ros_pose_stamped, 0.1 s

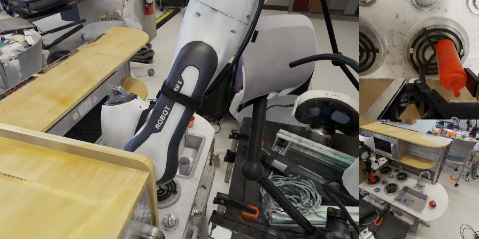R 552 243 96, -7 18 -98, -99 -12 5, 56. Camera 315 546 698, 27 -76 -59, -94 -34 0
pose: {position: {x: 0.5520, y: 0.2431, z: 0.0957}, orientation: {x: -0.743, y: 0.662, z: 0.087, w: 0.046}}
gripper: {position: 0.0563}

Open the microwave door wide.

pose: {position: {x: 0.5499, y: 0.2417, z: 0.0966}, orientation: {x: -0.743, y: 0.662, z: 0.087, w: 0.046}}
gripper: {position: 0.0561}
